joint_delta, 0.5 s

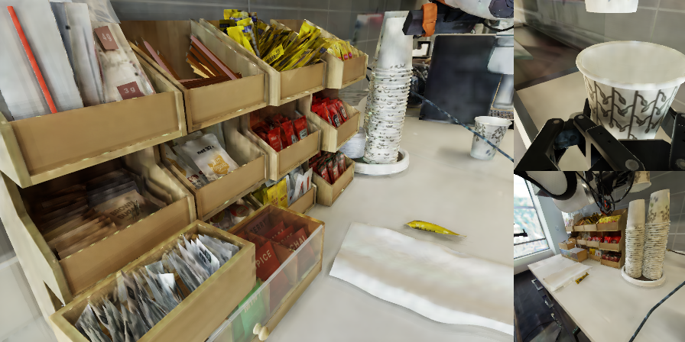R joints -65 -5 40 -116 -141 136 146, 634 -358 490, 62 -74 25, 77 64 -2, 71. Camera 410 501 375, 56 -71 -42, -79 -61 -2

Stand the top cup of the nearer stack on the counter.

R507277435308487581478501
